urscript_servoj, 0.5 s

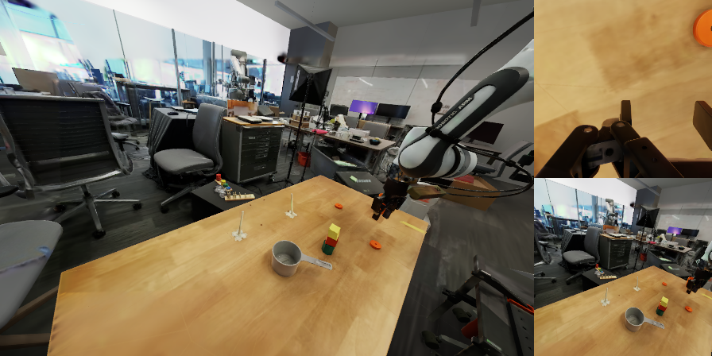R joints -9 29 -8 -134 14 163 -9, 477 -159 80, 0 1 -100, 36 93 1, 56. Camera 385 557 452, 66 -61 -44, -63 -77 12
servoj([-0.1530, 0.5107, -0.1398, -2.3369, 0.2495, 2.8393, -0.1519])
rq_move(94)

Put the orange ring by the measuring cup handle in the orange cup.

servoj([-0.0488, 0.5433, -0.0840, -2.4714, 0.2598, 3.0079, -0.0335])
rq_move(95)
